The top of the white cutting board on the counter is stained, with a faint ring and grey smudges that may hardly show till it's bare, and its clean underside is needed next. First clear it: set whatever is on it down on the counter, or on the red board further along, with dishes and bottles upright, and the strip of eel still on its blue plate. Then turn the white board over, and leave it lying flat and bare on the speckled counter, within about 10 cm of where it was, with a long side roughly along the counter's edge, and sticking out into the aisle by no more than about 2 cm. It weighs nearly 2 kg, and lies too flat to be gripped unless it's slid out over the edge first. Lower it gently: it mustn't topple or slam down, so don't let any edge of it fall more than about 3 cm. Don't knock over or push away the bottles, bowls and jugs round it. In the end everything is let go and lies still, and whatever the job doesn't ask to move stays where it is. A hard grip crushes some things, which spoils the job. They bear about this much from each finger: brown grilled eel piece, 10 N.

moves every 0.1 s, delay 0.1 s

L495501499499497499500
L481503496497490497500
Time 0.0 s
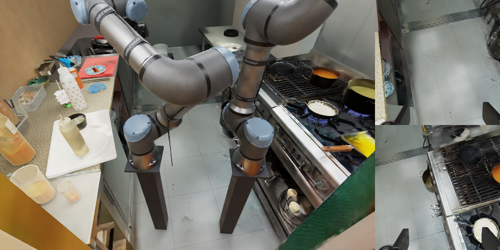C542 R632511481500588548600503494087 L435584491501588548600501497088

L461507490494479494500
L437511482491466491500
L415515470488453487500
L397518456486441485500
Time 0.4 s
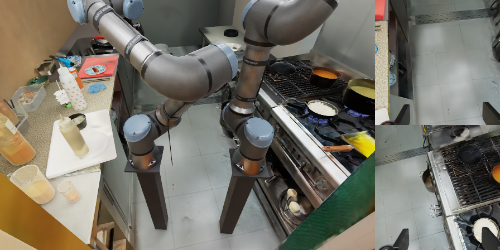C542 R632511481500588548600503494087 L427585489497590544599497512088

L386520439484432482500
L411515448487445486500
L410516436487441485500
L413515424487437485500
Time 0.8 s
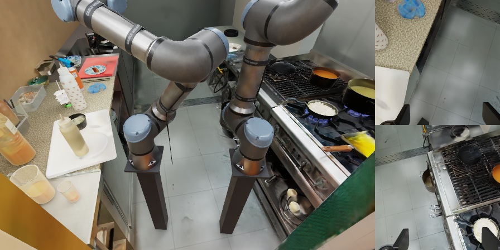C542 R632511481500588548600503494087 L402590477491595530580489559088

L412516410486431484500
L432512425489445487500
L439511419489444487500
L448510418489446488500
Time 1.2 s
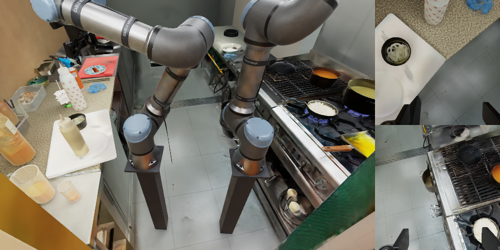C542 R632511481500588548600503494087 L382593459491599515539490592088

L454509417490447489500
L462508423490453490500
L472506439493463492500
L483504459495476495500
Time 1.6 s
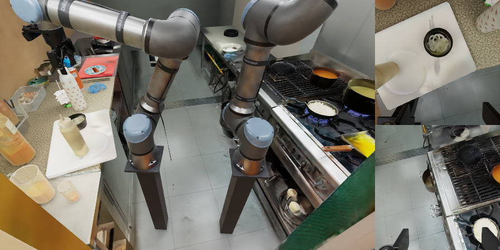C542 R632511481500588548600503494087 L371596440497600503496496600088

L490502476497486497500
L495501488498493499500
L498500494499496499500
L499500497
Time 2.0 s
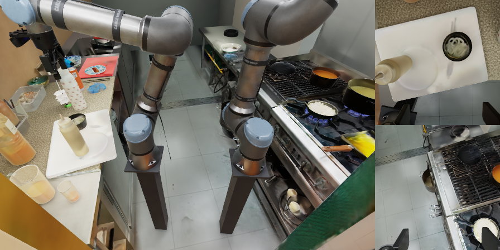C542 R632511481500588548600503494087 L368597432500600500481500598088

hold
hold
hold
hold
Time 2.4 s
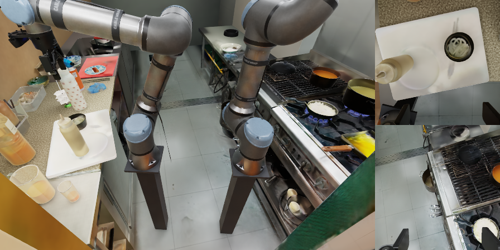C542 R632511481500588548600503494087 L367597431500600500479501598088

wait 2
L499505493500495500500
L497521472500479501500
L497542444500458501500
L501563419500437501500
L508578404500423500500
L509564423500437500500
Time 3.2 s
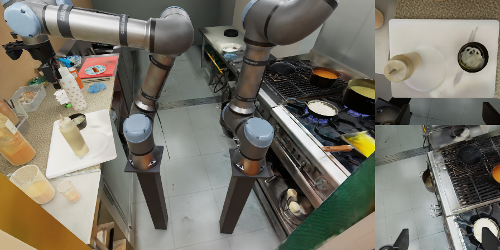C542 R632511481500588548600503494087 L367605420500600500451500587088

L515563429500440500500
L515550446500453500500
L512536463500467500500
L508523477500479500500
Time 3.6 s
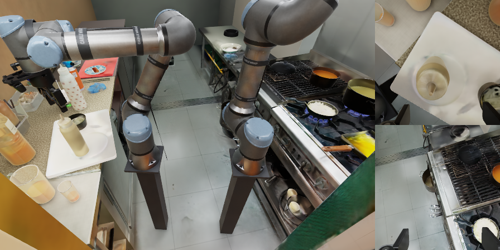C542 R632511481500588548600503494087 L369620402500600500415500552088

L505513488500489500500
L502507494500494500500
L501503497
L501502499
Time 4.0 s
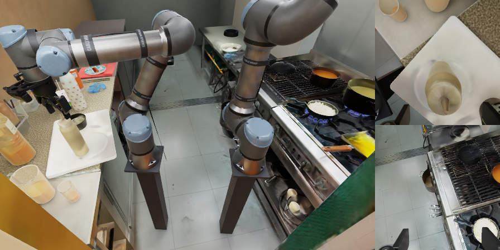C542 R632511481500588548600503494087 L371624398500600500408500540088

hold
hold
hold
hold
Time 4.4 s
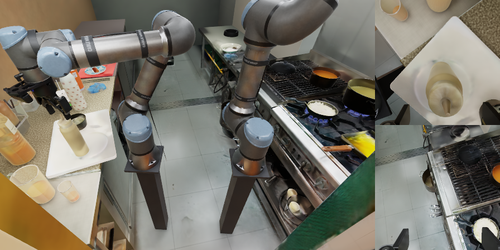C542 R632511481500588548600503494087 L371624398500600500408500539088

hold
L500505500500501500488
L500511500500501500488
L500517500500501500488
L500521500
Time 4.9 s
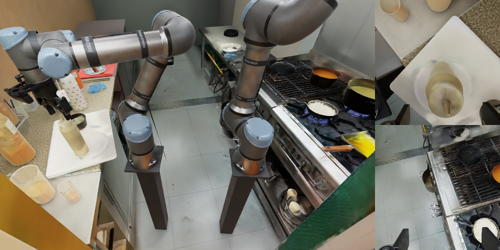C542 R632511481500588548600503494087 L371625398500600500408500539082

L500523500
L500520500
L500518500
L500516500
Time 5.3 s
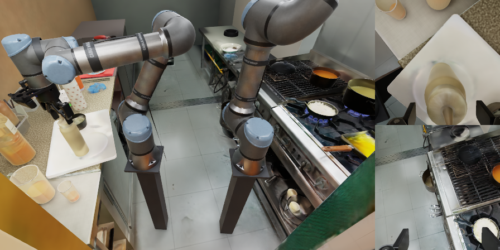C542 R632511481500588548600503494087 L371630398500600500408500540075

L500511500500500500460
L500507500500500500460
L499504500500500500460
L499502500
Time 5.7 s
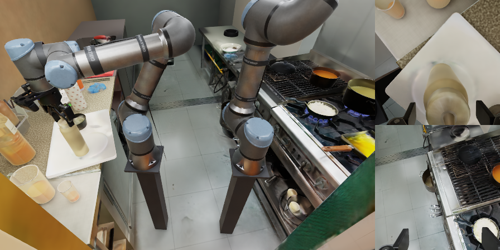C542 R632511481500588548600503494087 L371633398500600499408500540068

L499501500500500500460
L500501500501500500460
L501501500501500500460
L501501500501500500460
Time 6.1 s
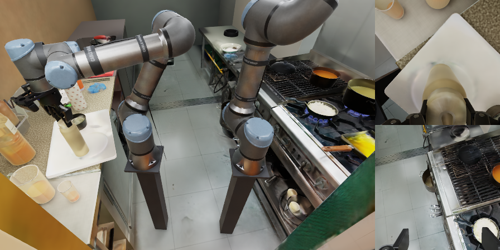C542 R632511481500588548600503494087 L371633397500600499408500540045

L501501501500500500460
hold
hold
hold
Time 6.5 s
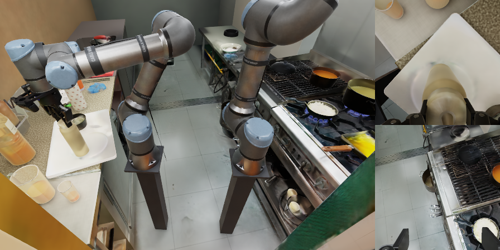C542 R632511481500588548600503494087 L371634398499600500408500540045

hold
L501495500
L501489500
L501483500
L501478500
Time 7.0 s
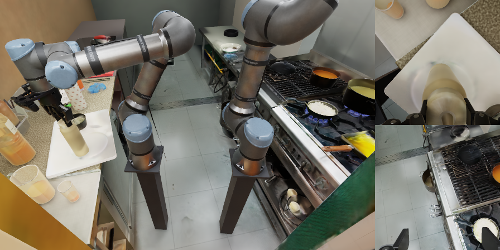C542 R632511481500588548600503494087 L371633398500600500408500540045

L499474499
L500473499
L500477499
L500477500
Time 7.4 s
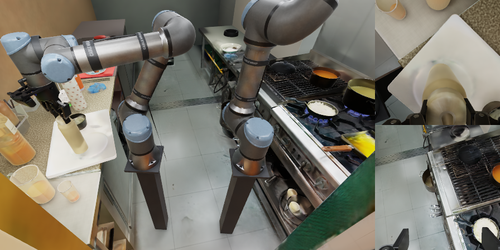C542 R632511481500588548600503494087 L371628398500600500408500540045

L500477500
L499476500
L499474500
L499474500
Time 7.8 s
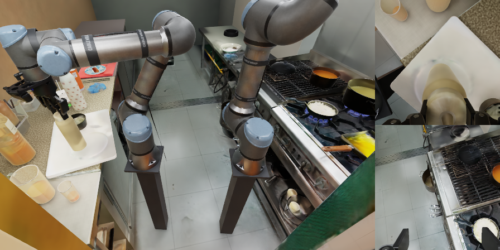C542 R632511481500588548600503494087 L371623398500600500408500540045

L500473499
L500478499
L500484499
L500489499
